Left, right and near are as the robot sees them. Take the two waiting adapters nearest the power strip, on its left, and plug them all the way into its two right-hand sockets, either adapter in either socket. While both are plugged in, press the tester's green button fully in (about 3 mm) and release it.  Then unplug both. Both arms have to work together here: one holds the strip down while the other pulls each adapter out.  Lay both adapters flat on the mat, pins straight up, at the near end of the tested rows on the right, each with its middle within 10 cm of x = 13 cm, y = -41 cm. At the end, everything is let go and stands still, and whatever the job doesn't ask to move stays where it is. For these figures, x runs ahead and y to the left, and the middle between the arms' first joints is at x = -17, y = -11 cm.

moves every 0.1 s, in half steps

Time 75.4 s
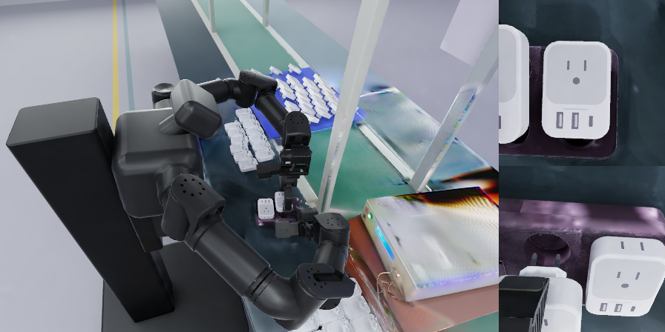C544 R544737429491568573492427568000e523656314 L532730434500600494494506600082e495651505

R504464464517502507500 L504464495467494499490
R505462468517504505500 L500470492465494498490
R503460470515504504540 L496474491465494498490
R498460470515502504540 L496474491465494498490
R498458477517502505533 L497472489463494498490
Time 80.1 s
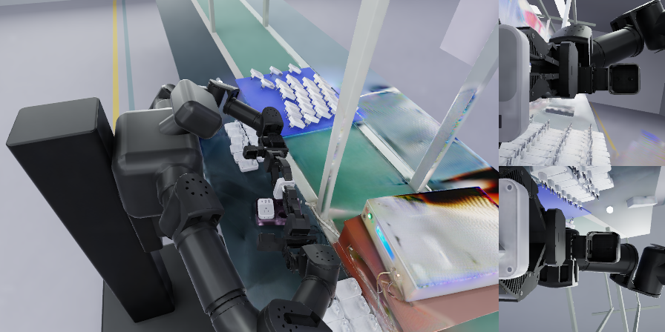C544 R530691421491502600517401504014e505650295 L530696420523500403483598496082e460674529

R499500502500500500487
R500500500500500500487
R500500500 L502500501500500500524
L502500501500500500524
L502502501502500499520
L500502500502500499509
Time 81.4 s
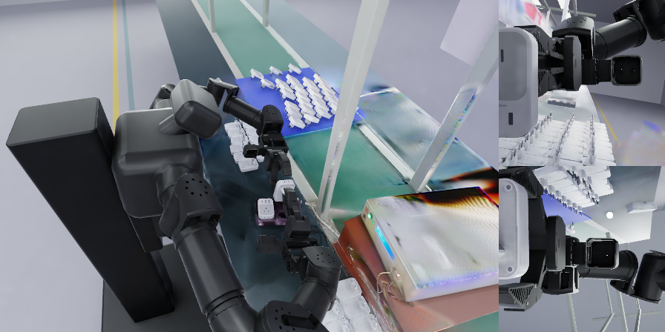C544 R530692418490505599516402506014e504649293 L530697422523505403483599501106e460673530

R506502471493498496490 L491506510510504501500
R508500471493500496490 L491508508508502500500
R508502471487500494490 L492508506512502501500
R505506470479498492490 L493510504518504501500
R504500472479498492490 L494506505521506500500
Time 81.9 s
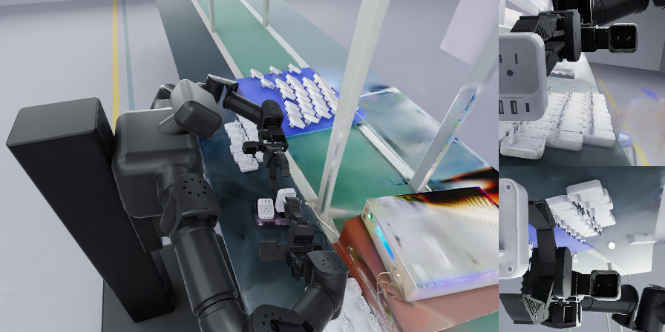C544 R531694411489519598512403520014e500646290 L528700424519518404483597515106e460669532

R503496482487500494490 L495502503512504501500
R503498482487500494490 L495504503512502501500
R501504475481498492490 L493512502518502501500
R502504471479498492490 L493508502518504501500
R501500482487498494490 L493504502512504501500
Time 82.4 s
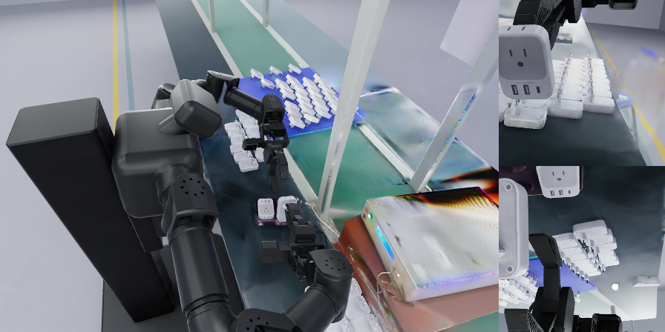C544 R531696405489534594506406535014e496643288 L527702425517531406482594528106e461666533

R501500482487498494490 L495506503513504500500
R498506477481498494490 L493512502516504501500
R500506473481498492490 L493510502518504501500
R499502481487498494490 L494506500514502502500
R499504481485500494490 L494506498515502500500
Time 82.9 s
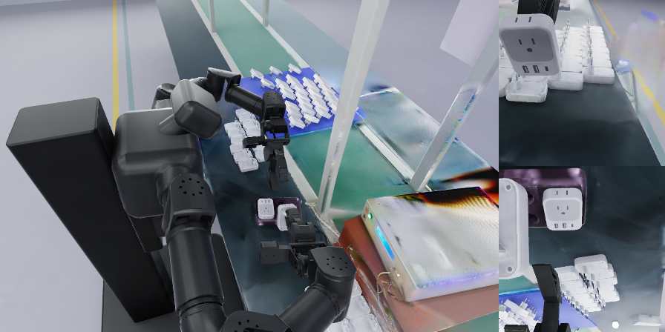C544 R530699399490549586501413550014e492640286 L526705426515546412483588543106e462663533

R498508477481498492490 L491512502516504501500
R499508475481498492490 L489510501516506501500
R499504481487498494490 L492508500514504502500
R497506482487498494490 L492508500514504502500
R496512478481498492490 L491512502516504501500
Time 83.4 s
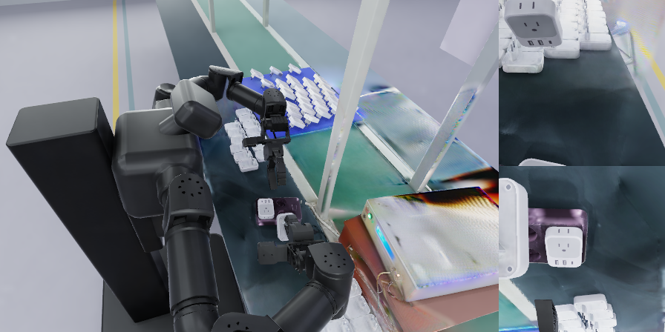C544 R529702393492563577495423563014e490639285 L525708427511559420484581557105e465660533

R497512476479498492490 L492512500518504501500
R499506483485500494490 L492508500514504502500
R499508483487500494490 L492508500513504500500
R498512479483498493490 L493514502516502501500
R498514477479498492490 L489514501518504501500
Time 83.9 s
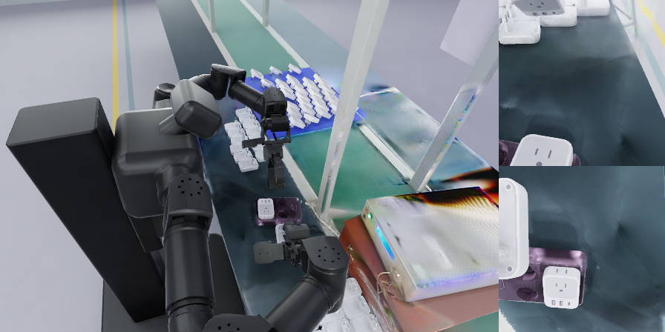C544 R529706388494574567490433574014e488638284 L524711429510569429485572568105e467658532

R499510483485498494490 L490510499514504502500
R496510484485498494490 L492510500514504502500
R497516480481498494490 L491514502516504501500
R495516482481498494490 L491512502518504501500
R496512486485498494490 L491510502514504502500
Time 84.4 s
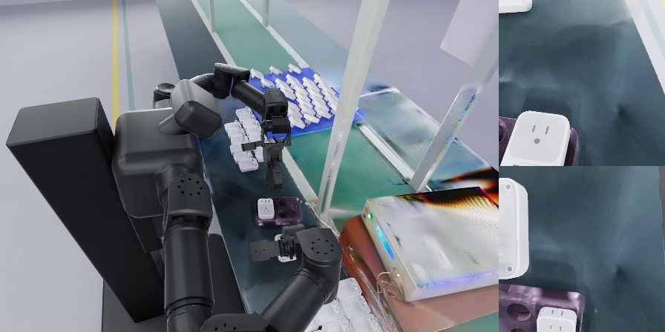C544 R528710382498586552485449584014e487637284 L522715430507580441486559579105e472656530

R493514488485498494490 L492510500514504502500
R497520480481498492490 L491514502518504501500
R495520480481498494490 L490514499518504501500
R496516486485498496490 L489512501514504502500
R495518490485498494490 L489512501514504502500
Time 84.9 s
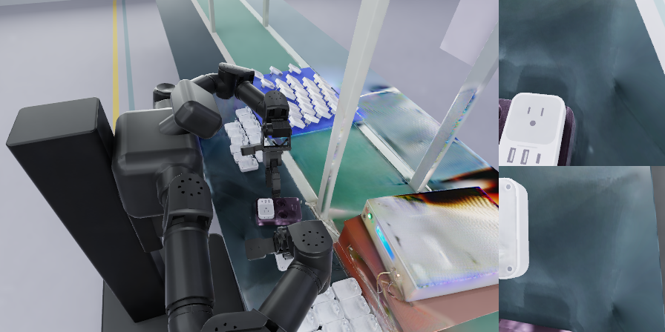C544 R527715378503593538482463591014e488638284 L520718431505589454488546588105e476655527

R496522486481498492490 L491512502516504501500
R492524485481496494490 L489512501518504501500
R493520490485498496490 L491512502514504502500
R492520491485498496490 L491512502514504502500
R493524490481496494490 L493514504518504501500
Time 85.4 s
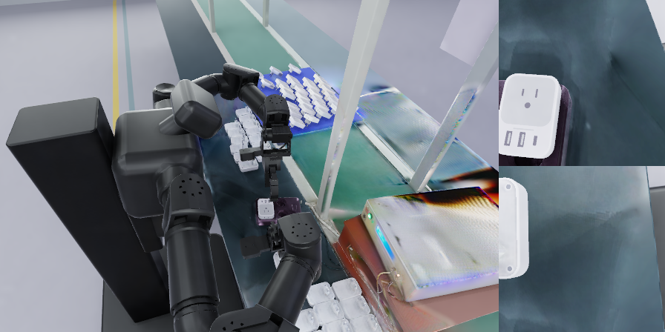C544 R526721374508597522479480596014e491639286 L519721432503595468491532594105e481653523

R491526489481496494490 L491512502518504501500
R492520491485498496490 L491510502514504502500
R492522491487498496490 L491510502514504502500
R494526492488498497490 L493512504516502501500
R492530491488498499490 L493512502516502501500
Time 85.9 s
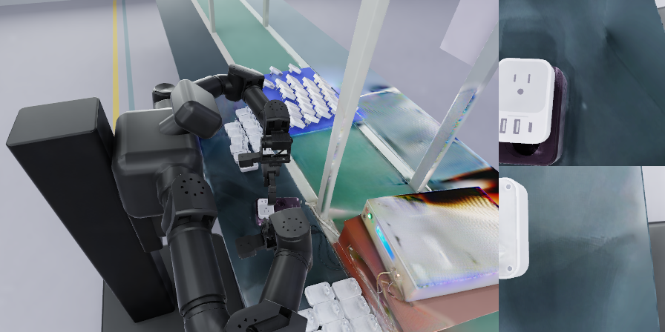C544 R525727371512599508477495597014e495641287 L517724433501598482493518598105e486652518

R494528492486498498490 L493512502514504502500
R493520496492498498490 L496508501510504501500
R494520498 L497506503508502500500
R497522497 L497506503508502500500
R497522495 L495506503508502500500
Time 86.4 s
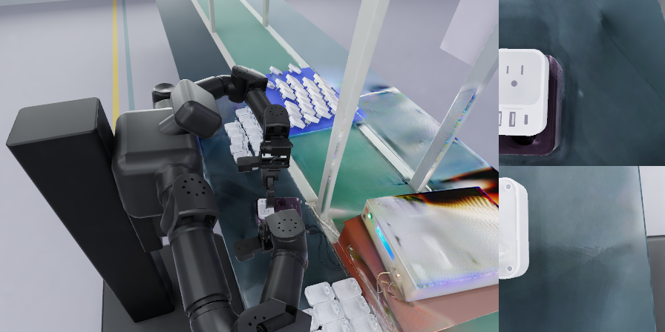C544 R525732370514599504475500597014e497643289 L516725434501600491495509599105e489652514

R497520497 L498506501506500502500
R497520497 L498506501506500502500
R499518498 L498506501506500500500
R499516498 L496504501506502502500
R499514498 L496504501
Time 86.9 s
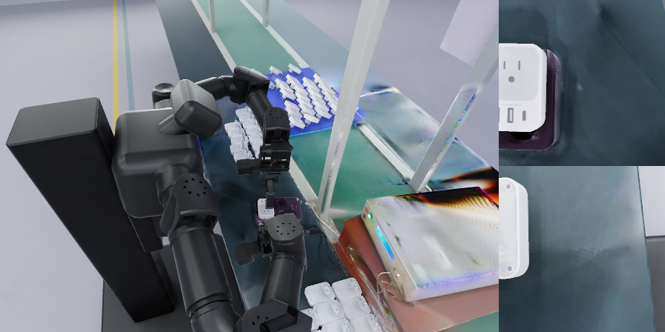C544 R524736369514599504476500597014e497644289 L516726434500600496496504600105e491651512

R499514498 L498504501504502501500
R499512498 L498504501506502500500e509484492
R498510499 L498502501e509482492
R500510500 L498502501
R500510500 L496504499502500501500
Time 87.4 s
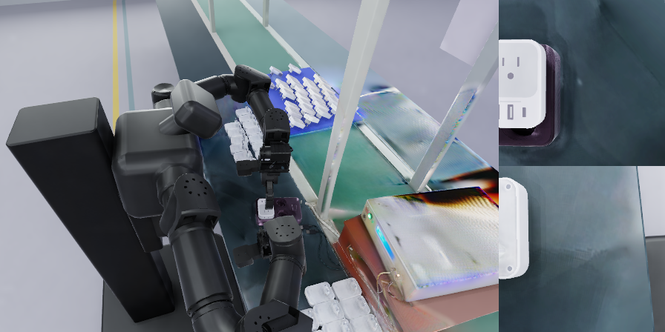C544 R524738369514599504476500597014e497644289 L516726435501600499497501600105e492649511

R499508498 L496504499
R499506498 L496502499
R501506498
R500506500 Le504486495
R500508500 Le506484495
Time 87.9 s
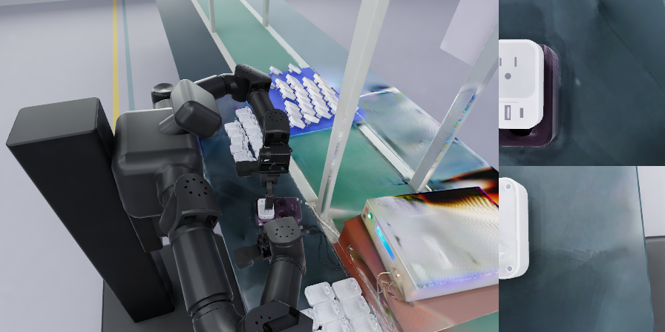C544 R524740369514599504476500597014e498645289 L515727435501600500497500600105e492648511

R500508500
R500506500
R500506500
R500506500
R500506500
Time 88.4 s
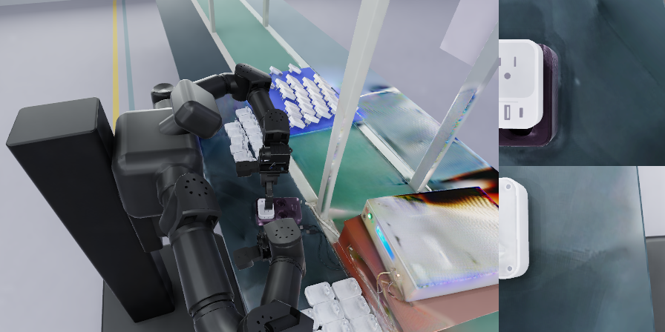C544 R524741369514599504476500597014e498645289 L515727435500600500497500600105e492647510

R500506500
R500506500
R500506500
R500506500
R500504500500500500523
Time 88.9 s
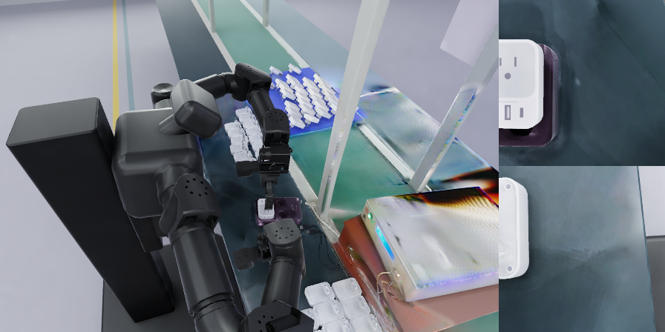C544 R524742369514599504476500597015e498645289 L515727435500600500497500600105e493647510

R500502500500500500523
R500502500500500500519
R498502499499500502508
hold
hold
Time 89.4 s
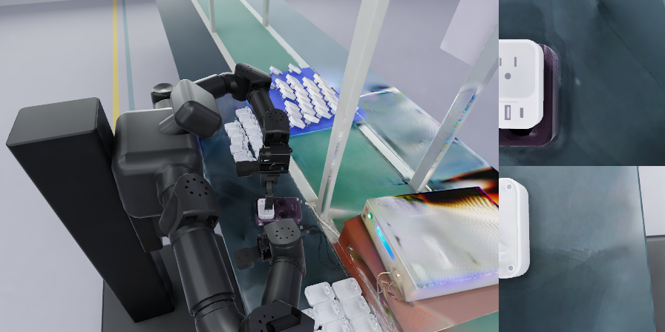C544 R524742369513599504476500597035e498645289 L515727435500600500497500600105e493647510

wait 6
R500474500
R500450500
R508420502516502503500
R507406504531504507500
R516408496535506508466
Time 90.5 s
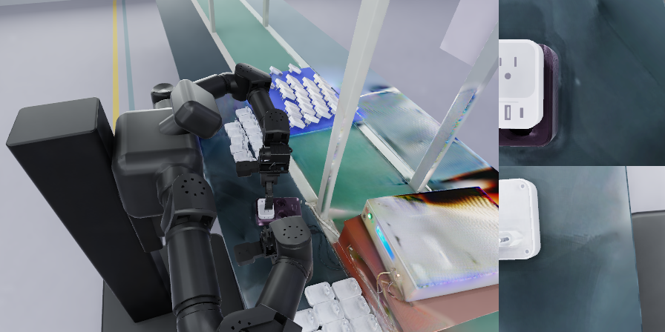C544 R522727370506598518476484596031e490639285 L515727435500600500497500600105e493647510

R516418496537506509465
R516454494520506504475
R512486493502504499494
hold
hold
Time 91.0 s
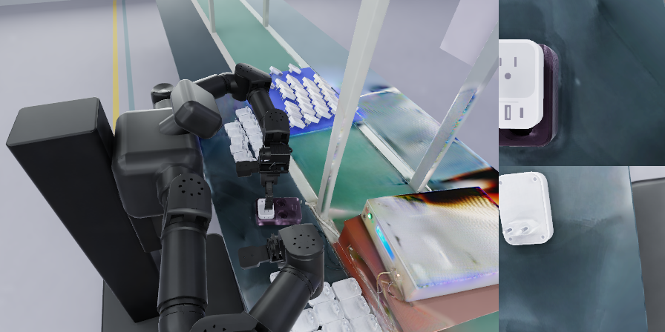C544 R524719369504596529480472594000e484636283 L515727435500600500497500600105e493647510

hold
R505500512504500499500e506502502
R514508537510500503500e527510508
R523518571517502507500e557522519
R527526606522502509500e578534531
R526532633526500512500e593544546
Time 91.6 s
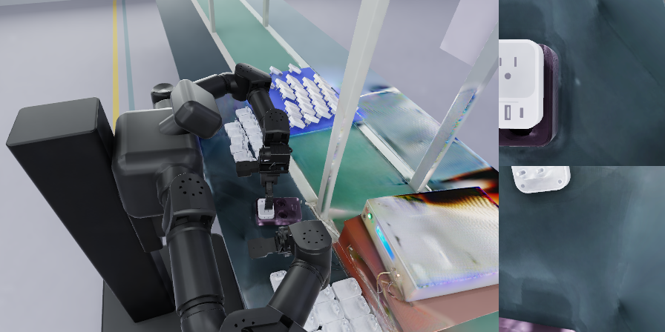C544 R528721384501591541482460590000e493640287 L515727435500600500497500600105e493647510

R524534653530500513500e599552560
R516536661532502513500e592558571
R505534660530502513500e582560576
R496532649526502512500e569556578
R492526629522502509500e554550572
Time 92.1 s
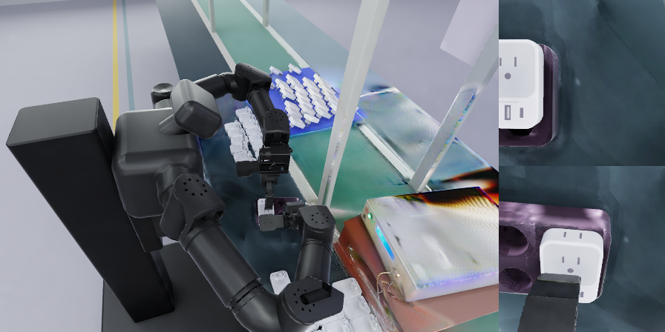C544 R533728424494576564489435576000e516654304 L515727435500600500497500600105e493647510

R490520599517500507500e537540559
R491514558509500505500e522524538
R496508522e508510515
R499506502
hold
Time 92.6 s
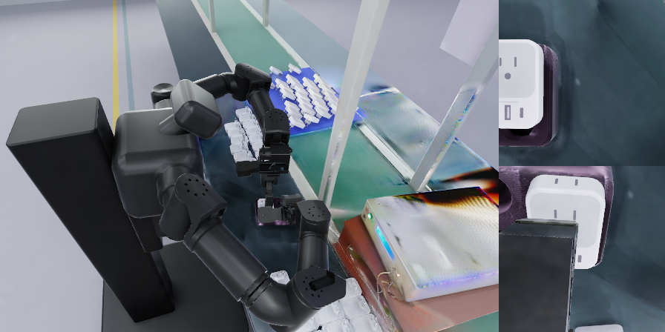C544 R531731438492571570492429570000e521659313 L515727435500600500497500600105e493647510

hold
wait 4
R498506499 L500512500
R498512499 L502524501
R496514499 L502526501
R496516499 L500528500
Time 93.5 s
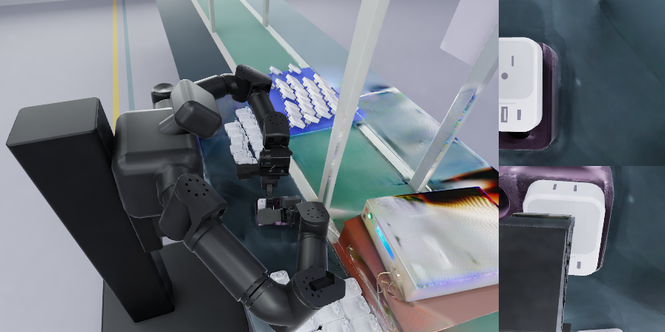C544 R531733438492571570492429570000e521660313 L516730434501600500496500600105e493649510

R496516499 L500530500
R496514499 L498528501
R496514499 L498526499
R496516499 L500530500
R496516499 L498528501
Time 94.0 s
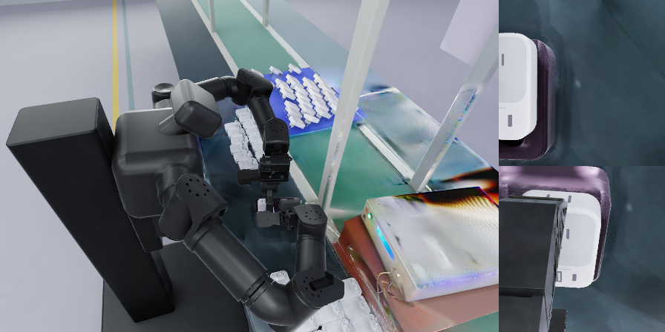C544 R530736438492571570492429570000e521662313 L516737434501600500496500600105e493652509

R498514499 L498522501
R500514500 L498520499
R500514500 L499518502
R498512499 L499516502
R498508499 L500510500501502502465
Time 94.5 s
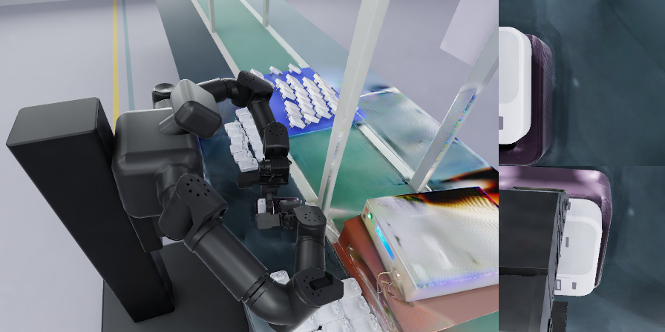C544 R530738438492570571492429570000e521662314 L516741434500600500497500600103e493653508

R499508498 L498506499501502502465
R499508498 L498502501500500500470
R497508497 L498502501500500500486
R497508497 L497502497500500500489
R497508497 L497502497499500502489
R497508497 L498502499499500502489
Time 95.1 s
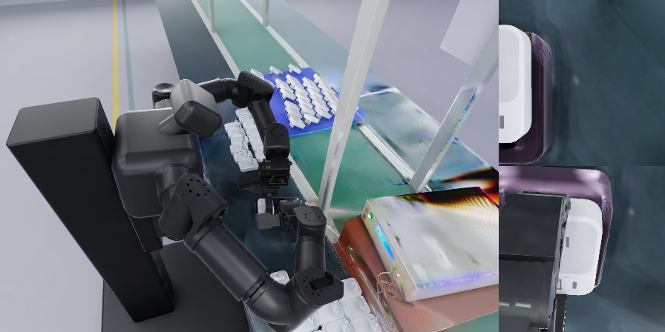C544 R530738439492570571492429570000e521663314 L516741435500600501497499600082e493653508

R497508497 L498498499
R497508497 L499492498
R499508498 L499480498
R497508497 L498470499
R499508496 L499474496
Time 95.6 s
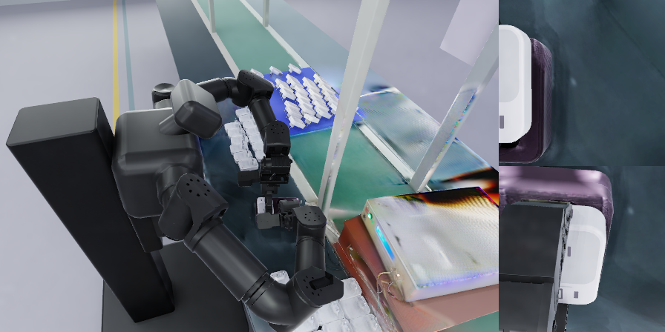C544 R530738439492570571491429569000e521663314 L515738434499600500497500600082e493652508

R499508496 L502476501
R499508496 L503470503
R499508496 L506466502
R499508496 L506468502
R502492480505500504500 L506464500487496496490
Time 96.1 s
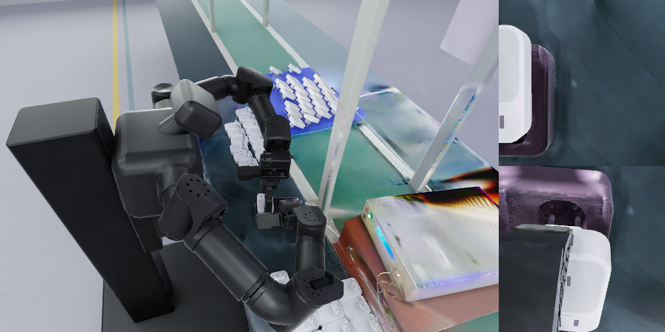C544 R530738438491569572492428569000e520662314 L515731434499600498497502600082e493650510

R506476466511502505500 L509460498474494497490
R513476464512504503500 L508468500473494498490
R507476475510502503500 L507478498478496498490
R502478478508502502500 L502484499482496499490
R505482483508502502500 L502488499486498498490
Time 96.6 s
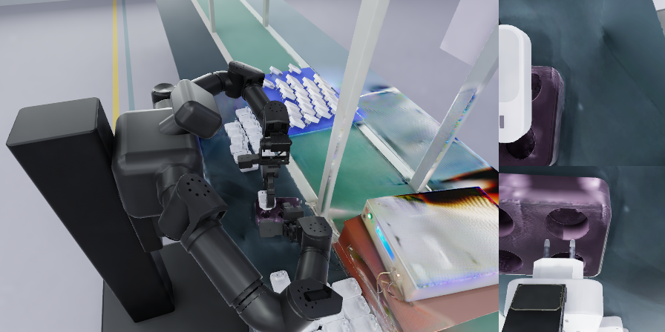C544 R531733432490563577495422562000e517659307 L516726433501598479493521597082e486649519

R503482482508502502540 L505488497484498497490
R506480481508502502540 L505486497480496498490
R506478479509502505533 L506484500479496500490
R504484485507500504515 L506488500485498500490
R509478478510502503505 L509484496480494498490
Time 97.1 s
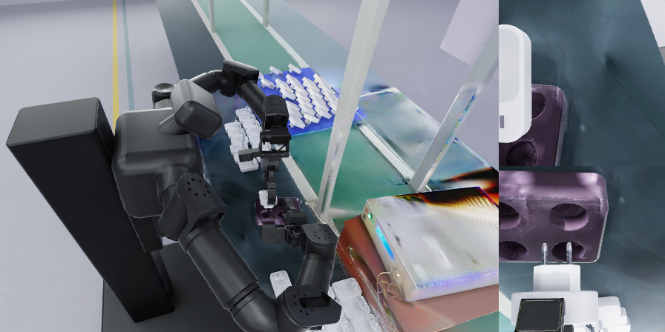C544 R532727428489555583498417555039e514657303 L518722431503592461490539592082e479651525

R508466471513502504500 L510476493470492497490
R510464465515504504500 L514474496465492498490
R511462468515504504500 L514474494465494498490
R510464467515502504500 L518476495465492498490
R511464470515504504500 L517476492465492498490
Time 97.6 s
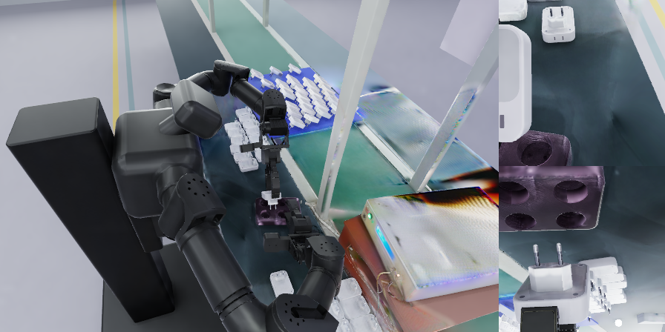C544 R534717421488541590503409542040e509654298 L521715428507574434486567573082e470654531

R510466472515504506500 L516476494467492499490
R508464473515502506500 L516476494467492499490
R508464473515502504500 L517476492467492499490
R507464475515504504500 L517476492465494498490
R507466475515504506500 L517476492465494498490
